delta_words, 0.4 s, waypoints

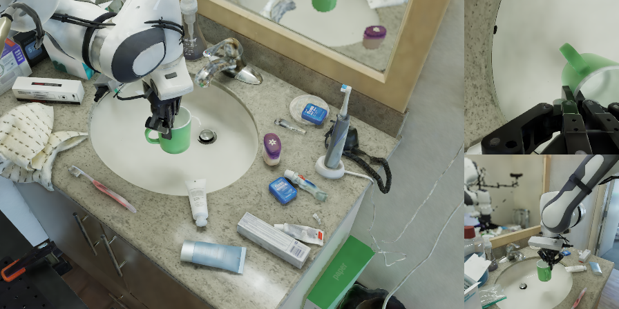R -138 812 674, -3 100 -6, 34 7 94, 5. Camera 874, 0 80 60, 100 0 0

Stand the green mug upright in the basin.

R left 19 down 66 away 31 tipaway 1 cw 9 tipleft 1 close 5
